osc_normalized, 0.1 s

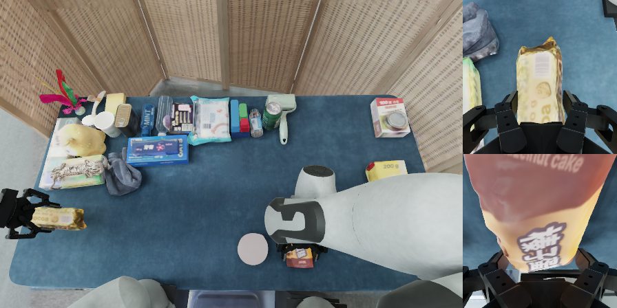R 174 -200 20, -58 -4 -81, 7 -100 0, 85. L 215 548 102, 2 -47 -88, -100 -3 -1, 56. Camera 152 -11 852, 39 5 -92, 9 -100 -2

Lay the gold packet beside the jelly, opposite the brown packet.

[-0.017, -0.003, 0.087, 0.000, 0.000, 0.000, -1.00, 0.052, -0.081, 0.006, 0.000, -0.001, -0.065, -0.33]
